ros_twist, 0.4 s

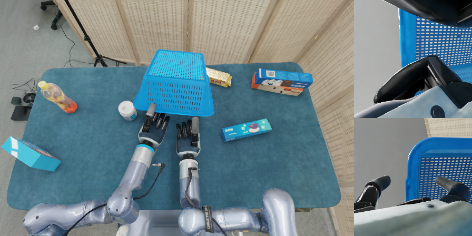R 477 -67 285, 68 -8 73, 73 -4 -68, 69, tips 11 88 126, 3 144 142, -6 84 87, -22 83 79, -40 84 73. L 508 63 309, 74 -11 66, 66 0 -75, 1, tips -11 103 102, 3 114 133, 14 80 94, 26 83 71, 44 81 67. Camera 229 -31 846, 39 3 -92, 3 -100 -3

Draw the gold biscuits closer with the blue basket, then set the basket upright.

right_twist: {linear: {x: 0.020, y: -0.001, z: 0.013}, angular: {x: 0.03, y: 0.00, z: 0.05}}
right_gripper: {position: 0.069}
right_thumb: {thumb_x: 0.000, thumb_y: 0.000, thumb_z: 0.000}
right_index: {index_x: 0.000, index_y: 0.000, index_z: 0.000}
right_middle: {middle_x: 0.000, middle_y: 0.000, middle_z: 0.000}
right_ring: {ring_x: 0.000, ring_y: 0.000, ring_z: 0.000}
right_little: {little_x: 0.000, little_y: 0.000, little_z: 0.000}
left_twist: {linear: {x: 0.000, y: 0.000, z: 0.000}, angular: {x: 0.00, y: 0.00, z: 0.00}}
left_gripper: {position: 0.000}
left_thumb: {thumb_x: 0.000, thumb_y: 0.000, thumb_z: 0.000}
left_index: {index_x: 0.000, index_y: 0.000, index_z: 0.000}
left_middle: {middle_x: 0.000, middle_y: 0.000, middle_z: 0.000}
left_ring: {ring_x: 0.000, ring_y: 0.000, ring_z: 0.000}
left_little: {little_x: 0.000, little_y: 0.000, little_z: 0.000}
